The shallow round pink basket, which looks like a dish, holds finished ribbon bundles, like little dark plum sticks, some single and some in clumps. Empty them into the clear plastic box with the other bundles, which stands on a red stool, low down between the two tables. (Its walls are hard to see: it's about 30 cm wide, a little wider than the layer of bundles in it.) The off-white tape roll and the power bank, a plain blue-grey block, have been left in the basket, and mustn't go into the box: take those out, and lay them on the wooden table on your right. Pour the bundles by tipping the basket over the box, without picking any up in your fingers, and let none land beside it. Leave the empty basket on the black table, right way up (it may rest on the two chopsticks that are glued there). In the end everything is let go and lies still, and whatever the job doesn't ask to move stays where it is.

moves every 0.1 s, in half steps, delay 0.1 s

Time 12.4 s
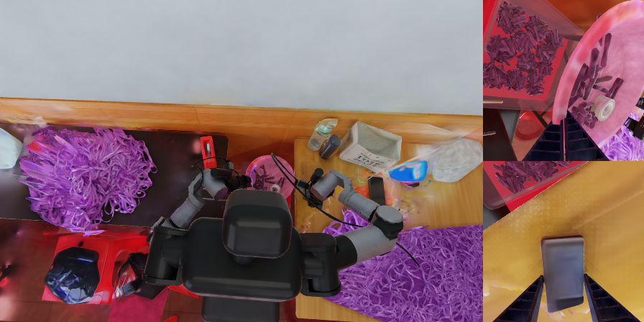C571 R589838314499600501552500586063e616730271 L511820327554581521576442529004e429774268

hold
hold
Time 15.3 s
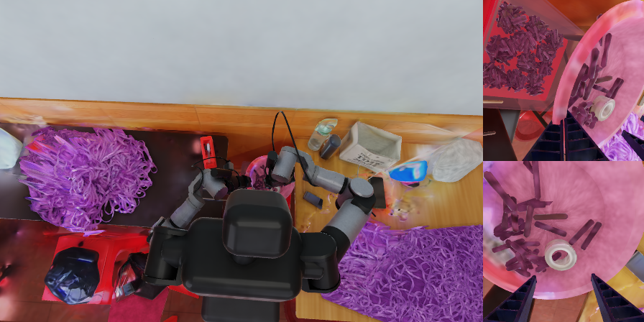C571 R541811324499600504599500512065e596735295 L511820327554581521576442529004e429774268

R498560496502532504500
R500550498500516502500
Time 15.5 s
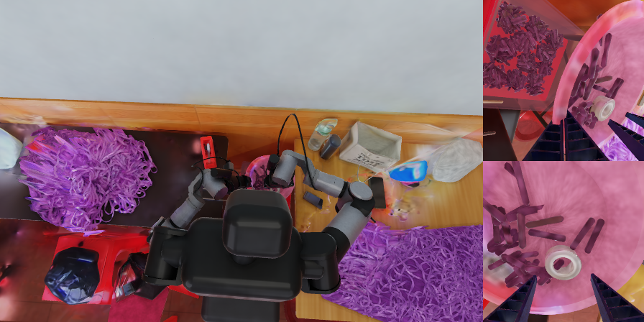C571 R541817324498600505600502499062e596738293 L511820327554581521576442529004e429774268

R498538496
R500518502500500500460
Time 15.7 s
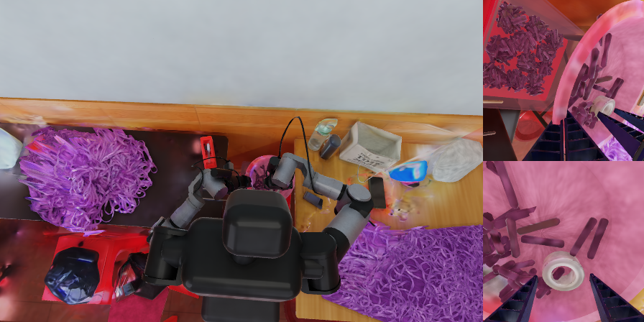C571 R540821324497600505600503498062e596740292 L511820327554581521576442529004e429774268

R500506500500500498460
R500500500500500498460
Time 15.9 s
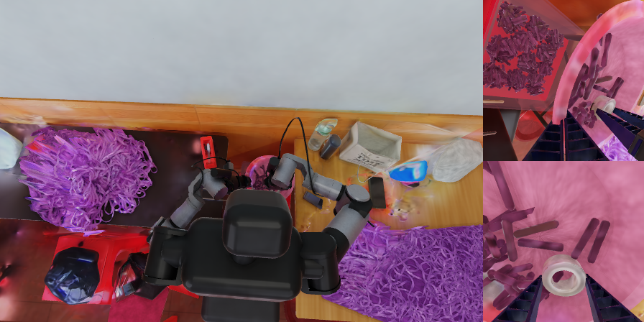C571 R540822324498600505600502498050e596740292 L511820327554581521576442529004e429774268

R500500500500500500460
R500500500500500500460
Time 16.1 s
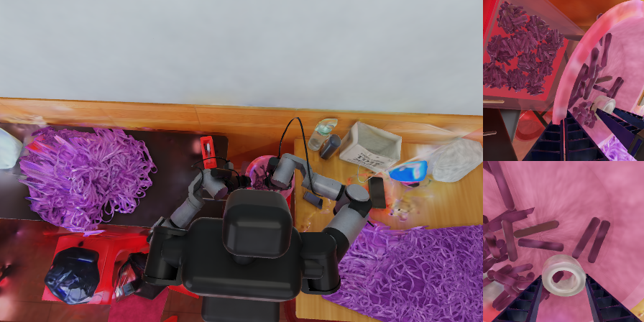C571 R540822324498600505600502498050e595740292 L511820327554581521576442529004e429774268

R502476500
R502452498
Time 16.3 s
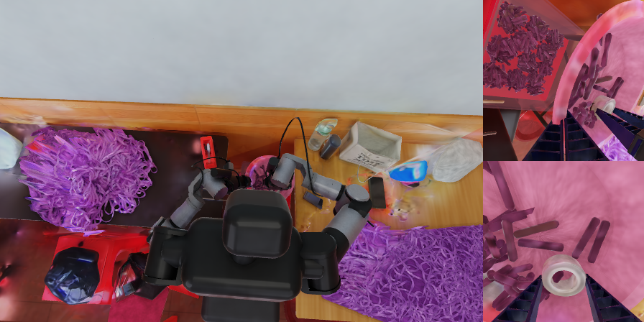C571 R541821323498600504600502498050e596739292 L511820327554581521576442529004e429774268

R500436502
R500432500
